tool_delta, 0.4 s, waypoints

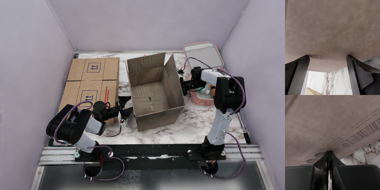R 177 766 439, -96 27 -9, 11 63 77, 0. L -65 760 376, 93 9 36, 11 86 -50, 74. Camera 854, 0 87 49, 100 0 0

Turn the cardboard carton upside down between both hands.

R514489501503504498500 L506497503501503501501
